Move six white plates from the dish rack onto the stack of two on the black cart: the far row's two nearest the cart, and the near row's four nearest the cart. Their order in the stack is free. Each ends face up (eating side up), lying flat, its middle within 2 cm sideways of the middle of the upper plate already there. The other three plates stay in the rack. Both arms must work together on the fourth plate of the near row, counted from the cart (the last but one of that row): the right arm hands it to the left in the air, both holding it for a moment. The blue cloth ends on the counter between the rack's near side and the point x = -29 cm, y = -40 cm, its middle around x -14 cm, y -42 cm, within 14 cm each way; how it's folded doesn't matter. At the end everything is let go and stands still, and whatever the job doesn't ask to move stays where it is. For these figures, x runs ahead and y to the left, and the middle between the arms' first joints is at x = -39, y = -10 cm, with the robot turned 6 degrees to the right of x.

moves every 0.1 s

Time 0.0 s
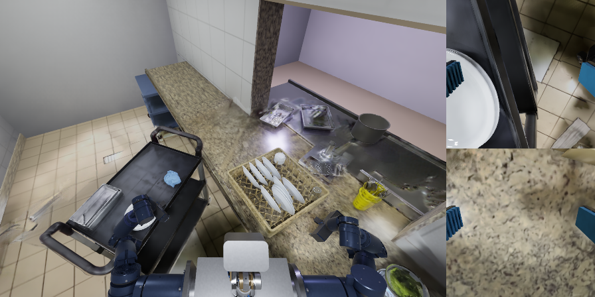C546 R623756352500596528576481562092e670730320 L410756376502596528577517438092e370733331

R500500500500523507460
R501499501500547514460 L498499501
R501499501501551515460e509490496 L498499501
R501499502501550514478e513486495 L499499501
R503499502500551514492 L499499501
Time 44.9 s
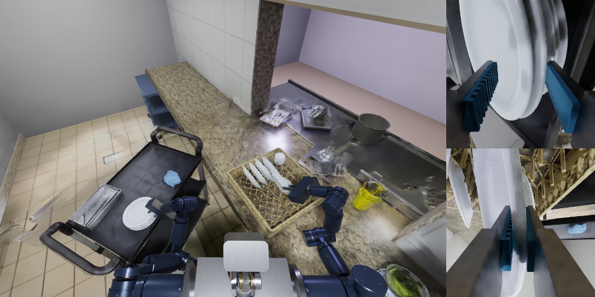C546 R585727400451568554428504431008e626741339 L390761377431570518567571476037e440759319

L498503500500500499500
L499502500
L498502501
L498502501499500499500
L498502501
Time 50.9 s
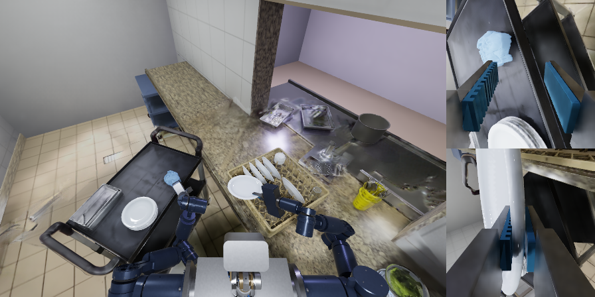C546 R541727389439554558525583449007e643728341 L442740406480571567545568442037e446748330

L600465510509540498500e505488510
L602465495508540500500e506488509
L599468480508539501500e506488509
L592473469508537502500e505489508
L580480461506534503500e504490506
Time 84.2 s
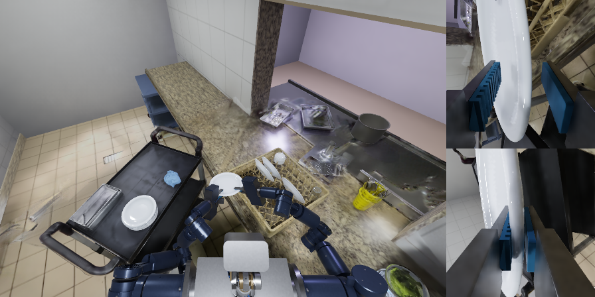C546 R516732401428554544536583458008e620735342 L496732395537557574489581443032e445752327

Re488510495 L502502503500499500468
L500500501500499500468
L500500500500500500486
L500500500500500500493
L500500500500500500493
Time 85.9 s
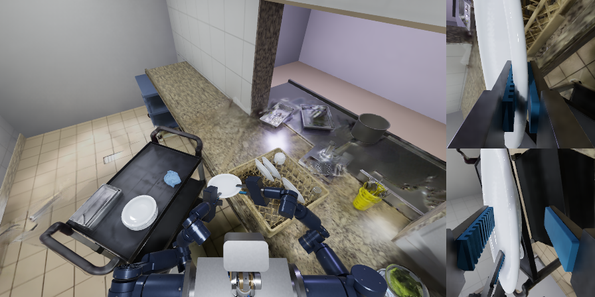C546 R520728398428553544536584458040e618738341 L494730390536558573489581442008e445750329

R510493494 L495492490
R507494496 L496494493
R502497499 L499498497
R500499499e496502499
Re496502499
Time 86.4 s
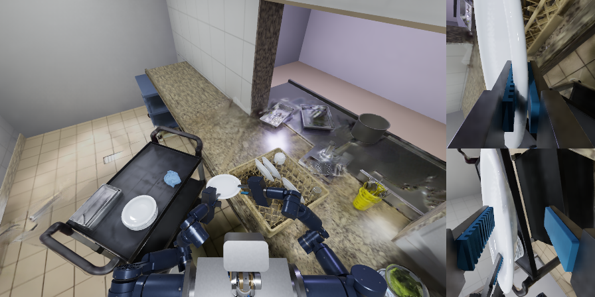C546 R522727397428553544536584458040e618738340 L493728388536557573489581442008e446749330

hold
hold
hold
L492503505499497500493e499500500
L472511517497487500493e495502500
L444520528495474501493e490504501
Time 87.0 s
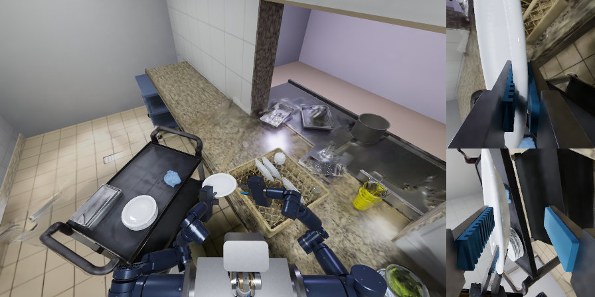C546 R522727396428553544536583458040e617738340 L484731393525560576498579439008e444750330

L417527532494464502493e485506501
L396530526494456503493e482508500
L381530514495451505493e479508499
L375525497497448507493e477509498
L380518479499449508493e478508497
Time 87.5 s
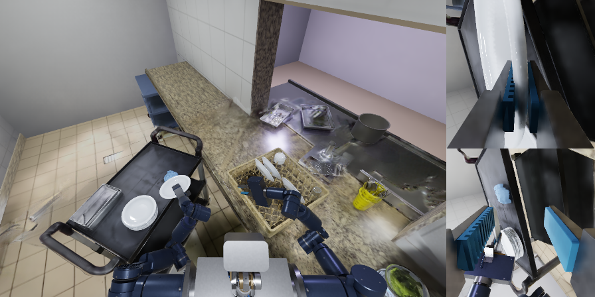C546 R522727396428553544536583458040e617738340 L424745400454565561544576453007e434754329

L390511466501452510493e478508496
L408504459502457511493e480507496
L428499459503464511493e483505497
L451497466502474509493e487504497
L474498479501485505493e493502499
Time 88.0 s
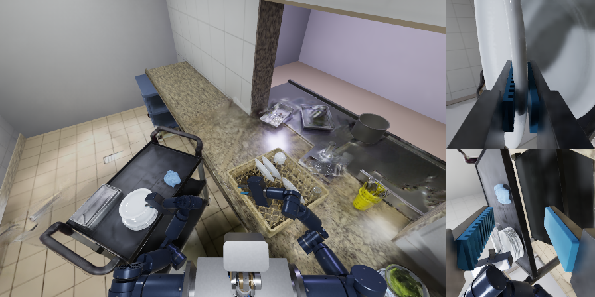C546 R522727396428553544536583458040e617738340 L386747383417552521550586487008e426757328

L491499492500495502493e497501499
L498500498
L500500500
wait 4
R511500508500503500500e507500500
R541499528502509500500e526500499
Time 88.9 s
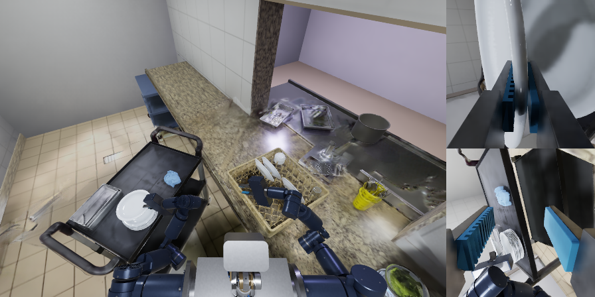C546 R526727399429553547535584458040e621738340 L383747381415550517549587490008e425757327

R576496546505515499500e546499495
R599492552507519498500e558496491
R606488547508520497500e560494486
R594485534507517497500e551493485
R561489519504511498500e532495489
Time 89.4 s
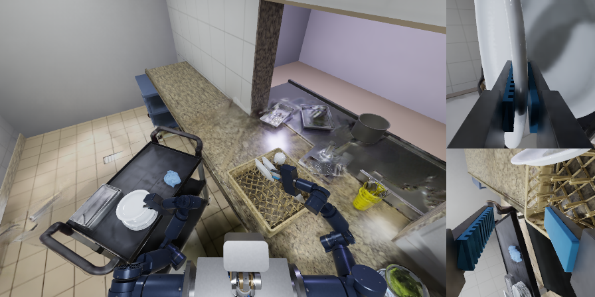C546 R574722421450548572525588458040e646736335 L383747381415550517549587490008e425757327

R525495507502504500500e513498495
R505499501
hold
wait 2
L499506500
L498512501
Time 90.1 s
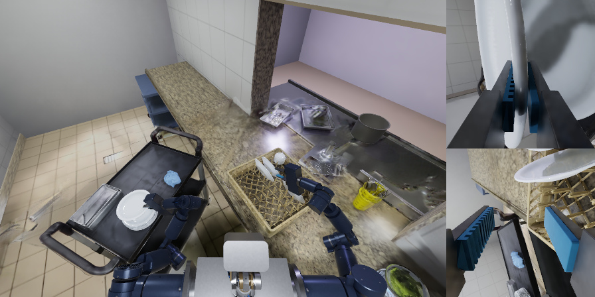C546 R577721422452547574524588459040e649736334 L383748381415550517549587490008e425757326

L498514501e515508486
L498514501501500500493e519508484
L499514501
L498514501
L498514501
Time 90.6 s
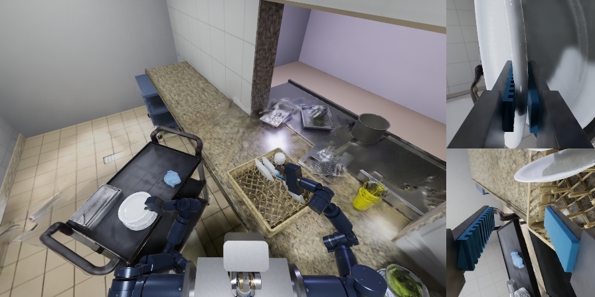C546 R577721422452547574524588459040e649736334 L382756382415550518549587491008e429761320

L499511501e510504490
L499509500e512503491
L500505500500500500519
L500502500500500500519
L500500500500500500508
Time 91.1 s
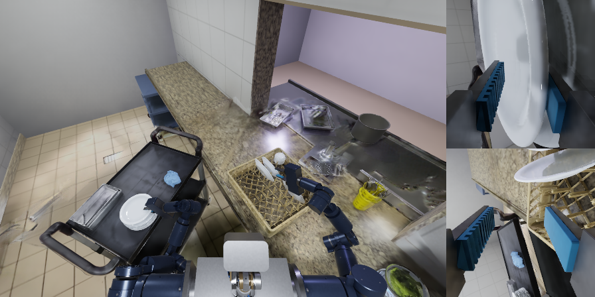C546 R577721422452547574524588459040e649736334 L381759382415550518549587491027e432762317

hold
hold
hold
L502500499499500491500
L504499499497500483500
L509496499498499488500
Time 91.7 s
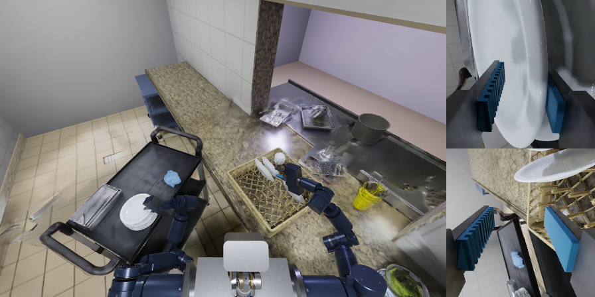C546 R577721422452547574524588459040e649736334 L383758382423561516560579489026e434759322

L513494499500500496500
L513495498500500497500
L512495498
L512494498499500498500
L513494497499500497500e515493502
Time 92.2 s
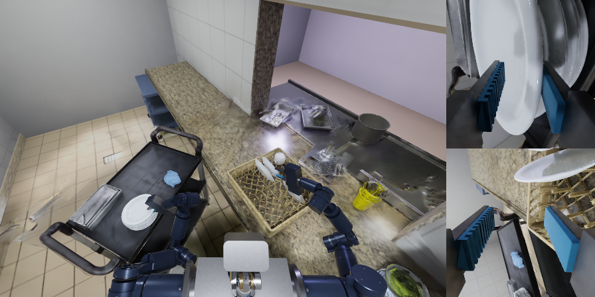C546 R577721422452547574524588459040e649736334 L390755381426566515565575488026e438755324

L509496498e514494500
L507494499500500499540
L507490499500501500540
L507488499500500500540
L507488499500500500527
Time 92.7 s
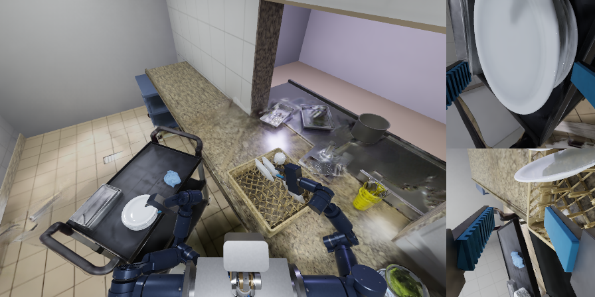C546 R577721422452547574524588459040e649736334 L393751380427566515565575488084e443752326

L507488499500500500512
L504493499
L504493499
L506489499e510492503
L507487499e511491503
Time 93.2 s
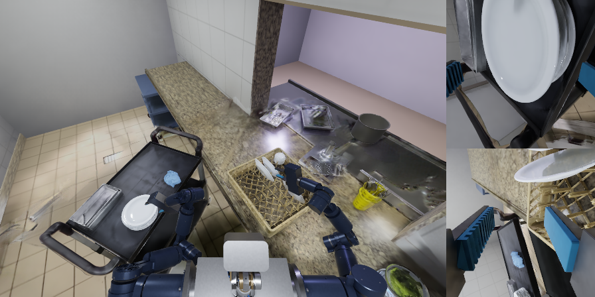C546 R577721422452547574524588459040e649736334 L397745379427566515565575488092e446749328

L507488499
L506488499
L506488499
L504492499
L502498500
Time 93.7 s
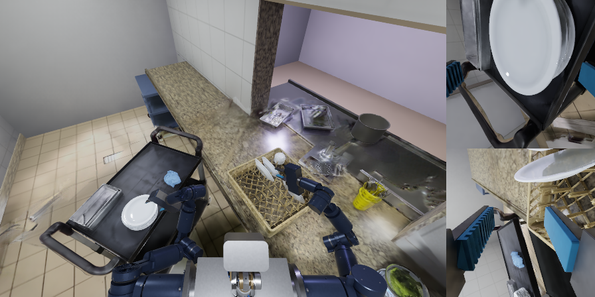C546 R577721422452547574524588459040e649736334 L399740379427566515565575488092e448745331

L500500500
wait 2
L497505500499500496500
L494510501499500493500
L493511501499500492500
L492511501498500492500
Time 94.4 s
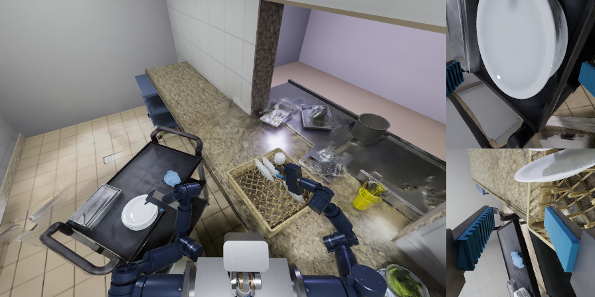C546 R577721422452547574524588459040e649736334 L397744379434574514572568486092e447744332

L495507501499500495500
L496505501499500496500
L494508500499500494500
L494508500499500494500e503496501
L495507501499500495500e503495501
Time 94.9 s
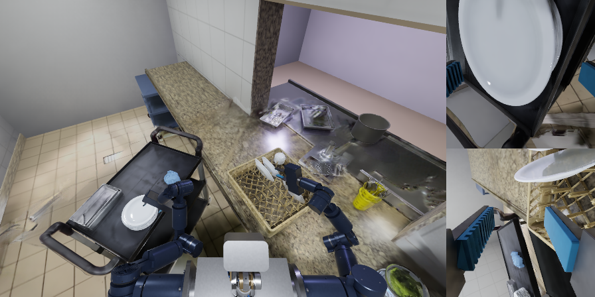C546 R577721422452547574524588459040e649736334 L394748379442580512579560485092e446742333

L496506501500500495500
L496505501499500496500
L497504501499500497500
L497504500500500497500
L497504500500500497500
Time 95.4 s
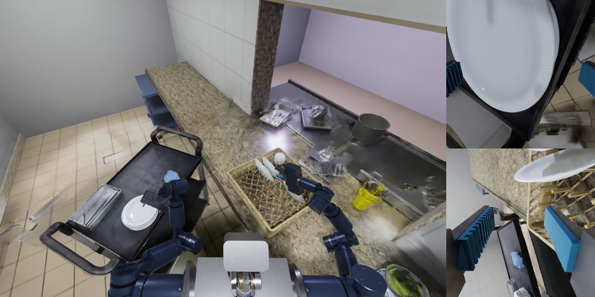C546 R577721422452547574524588459040e649736334 L392751379447584511583554485092e446741334

L497504501499500497500
L497504501499500497500
L498503500
L498502500500500498500e504497500
L498502500e504496501
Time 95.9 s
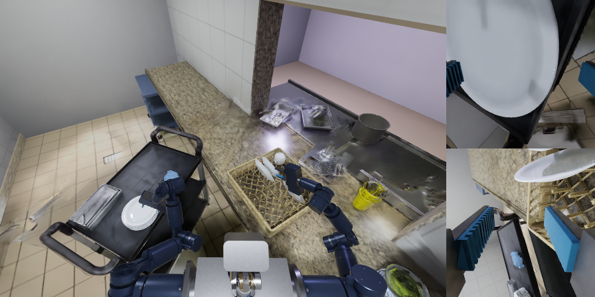C546 R577721422452547574524588459040e649736334 L391753380451587510585550484092e445740335

L498502500500500498500
L498503500
L499502500500500498500
L499502500
L499501501499500499500
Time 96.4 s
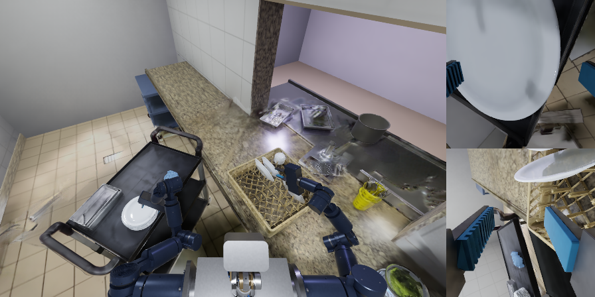C546 R577721422452547574524588459040e649736334 L390754380454588510587547484092e445740336

L499502500
L498502500500500499500
L498502500500500498500
Le503496501
L499501500500500499500e504496500
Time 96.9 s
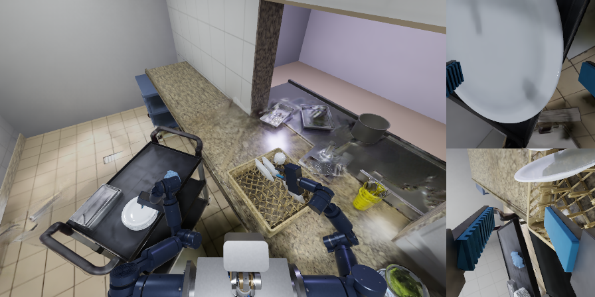C546 R577721422452547574524588459040e649736334 L389755380456589509588545483092e445739336

L499502501500500498500
L499502501
hold
hold
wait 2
L494500501
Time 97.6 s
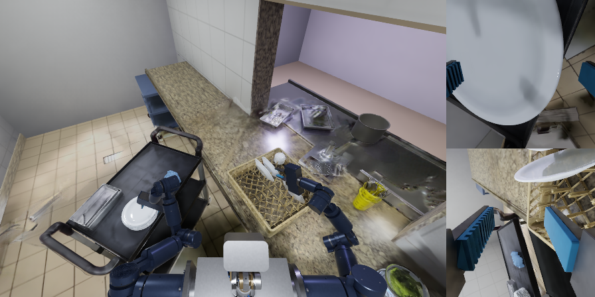C546 R577721422452547574524588459040e649736334 L389755380457590509588544483092e445738337

L488500502
L489499502
L491500502
L491501502
L491501502
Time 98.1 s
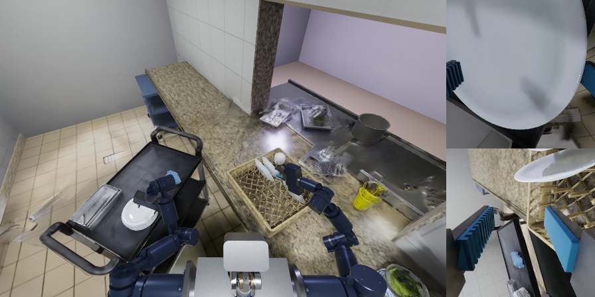C546 R577721422452547574524588459040e649736334 L383756381457590509588544483092e441738338

L492501502
L502500500e507497499
L510499498e513497497
L510499498
L508495498
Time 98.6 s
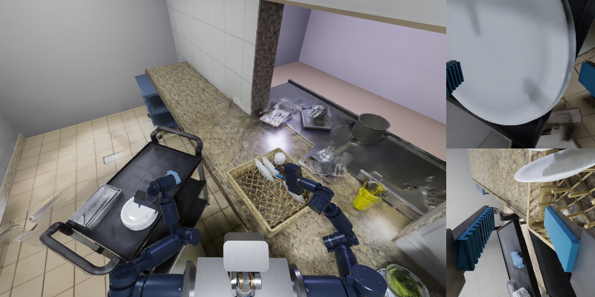C546 R577721422452547574524588459040e649736334 L385755381457590509588544483092e443737338

L507490498
L507488499
L507488499
L507488498
L505493499
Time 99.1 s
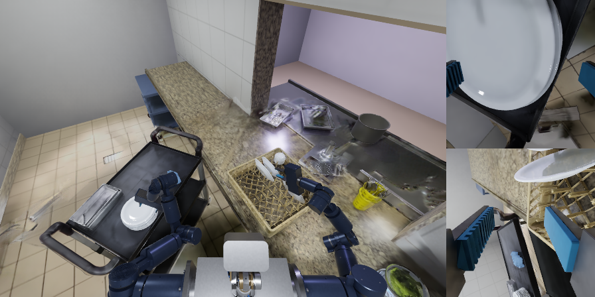C546 R577721422452547574524588459040e649736334 L388749380457590509588544484092e445734340

L504493500
L504488499
L504486499e507487504
L505487499e509487503
L505487500
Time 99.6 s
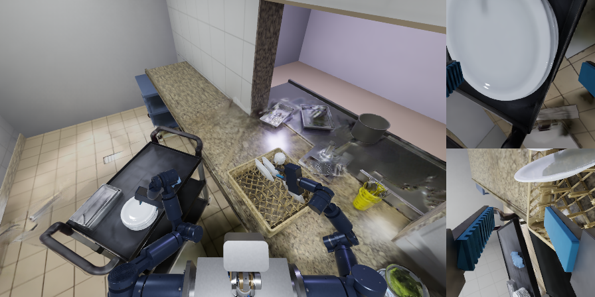C546 R577721422452547574524588459040e649736334 L391744380457590509588544483092e447729341

L504487499
L503492499
L501497500
hold
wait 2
L500499502e500500500
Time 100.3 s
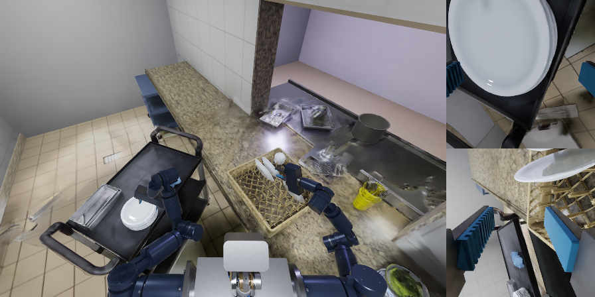C546 R577721422452547574524588459040e649736334 L392740380457590509588544483092e447727342

L498498507501500501500e498499501
L496497515503499502500e497499502
L495496522505498503500e496499503
L494495529507497503500e494498503
L494495535508497503500e493497504
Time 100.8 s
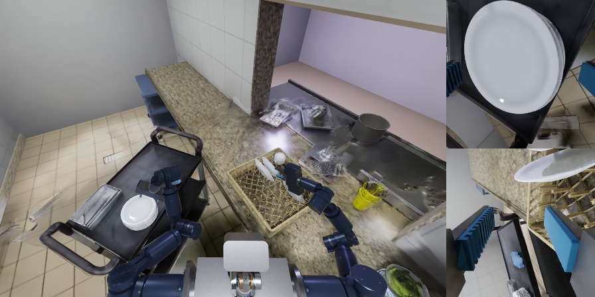C546 R577721422452547574524588459040e649736334 L390738391453587515587549491092e445726344

L495495539509497503500e492496505
L497496543510497502500e491496505
L498498546512496500500e490495506
L501500548512496499500e489495506
L504503548512496497500e488494506
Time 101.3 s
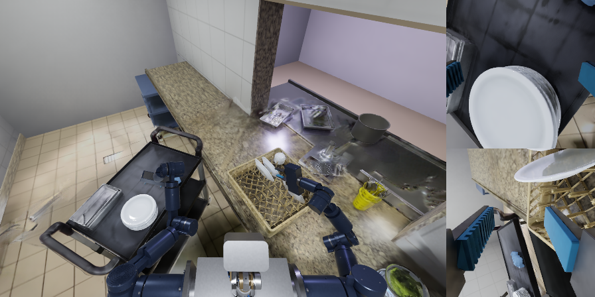C546 R577721422452547574524588459040e649736334 L389738415451582529587549509092e440723347

L506506547512495495500e488494506
L508509546512494494500e488493506
L510512543511494492500e488493506
L512515540510494490500e488492506
L512517536510493489500e488493505
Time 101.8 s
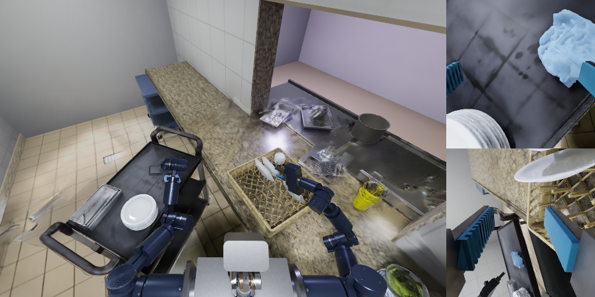C546 R577721422452547574524588459040e649736334 L395744437458582540590533527092e434720350

L513518532509492488500e488493505
L512518527507492488500e489493504
L511518523506492488500e490493504
L511517519506492488500e491495503
L510516515505492489500e492496502
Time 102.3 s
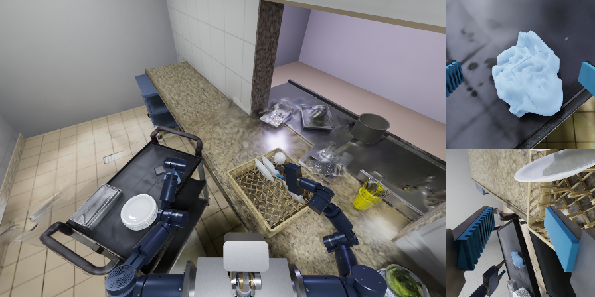C546 R577721422452547574524588459040e649736334 L402755451471584545588505546092e428716352

L508514511503493490500e493495502
L506511508502495492500e494495502
L504508506502496494500e496497501
L502504504501497497500e498499501
Le499499500
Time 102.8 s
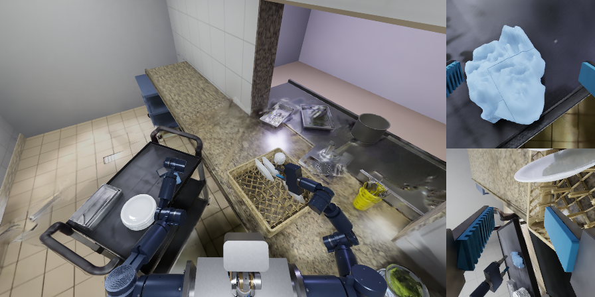C546 R577721422452547574524588459040e649736334 L404759454477586546584494553092e426715353

hold
hold
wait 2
L498506500
L496511500
L495513499
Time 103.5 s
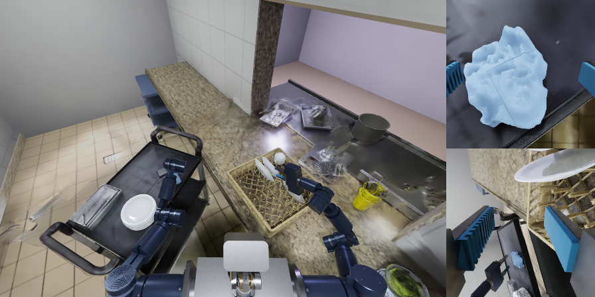C546 R577721422452547574524588459040e649736334 L403762455477586546584494554092e425716353

L495514499
L495514500
L495513500
L496510499e492509498
L498512499e492509498
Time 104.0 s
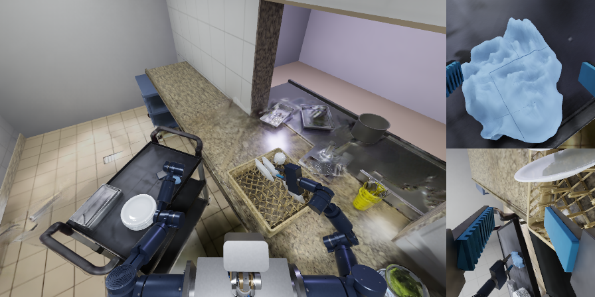C546 R577721422452547574524588459040e649736334 L401768455477586546584493554092e423720352

L499514500
L499514500
L500514500
L500515500
L500511500
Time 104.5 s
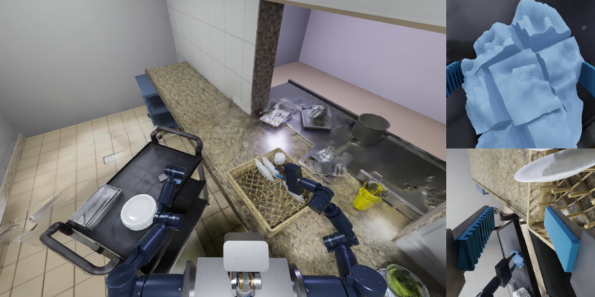C546 R577721422452547574524588459040e649736334 L401775455477586546584493554092e422723351

L500511499
L500513499
L500508500
L500502500500500500460
L500500500500500500460
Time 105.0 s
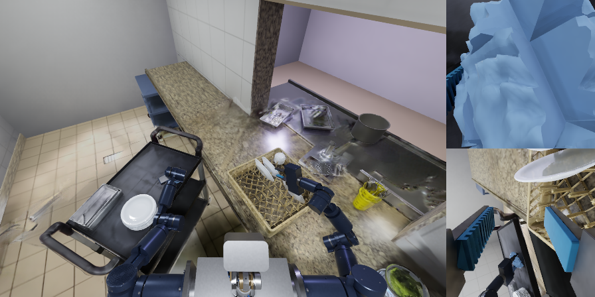C546 R577721422452547574524588459040e649736334 L401780455477586546584493554065e422725350

L500500500500500500460
L500500500500500500460
L500500500500500500460
L500500500500500500462
L499500500500500500462
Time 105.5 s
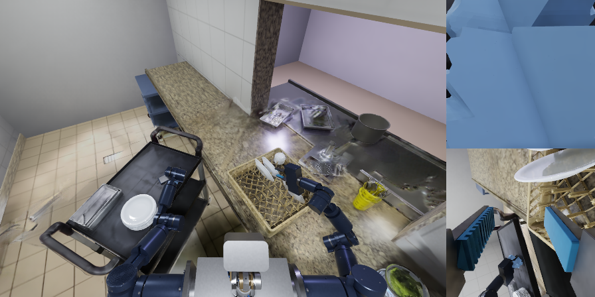C546 R577721422452547574524588459040e649736334 L401780455477586546584493554038e422724350

L500500500500500500463
L500494500
L500488500
L500486500
L500486500
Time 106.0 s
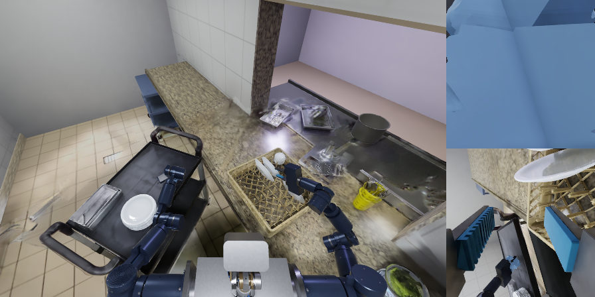C546 R577721422452547574524588459040e649736334 L400775455477586546584494554037e422723351

L500486500
L500486500e495497502
L500490500e494499501
L500492500
L499488500
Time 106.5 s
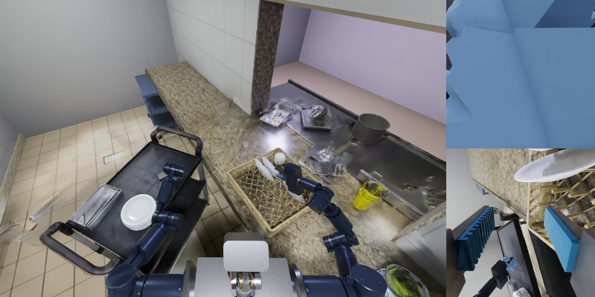C546 R577721422452547574524588459040e649736334 L401769455477586546584494554037e421721352

L500485500
L500486500
L500486500
L500486500
L500491500
